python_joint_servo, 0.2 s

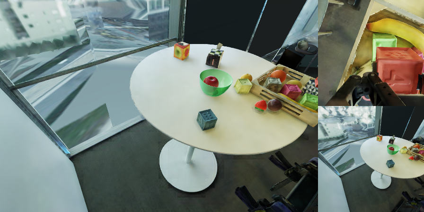R joints -18 5 -29 -132 4 136 17, 354 -380 153, 0 2 -100, 91 41 0, 49. Camera 312 441 511, 59 -39 -71, -56 -83 -1
arm.servo_j([-0.318, 0.094, -0.509, -2.306, 0.074, 2.374, 0.295])
arm.gripper.move(0.049)

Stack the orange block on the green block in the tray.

arm.servo_j([-0.317, 0.067, -0.514, -2.334, 0.047, 2.389, 0.333])
arm.gripper.move(0.009)
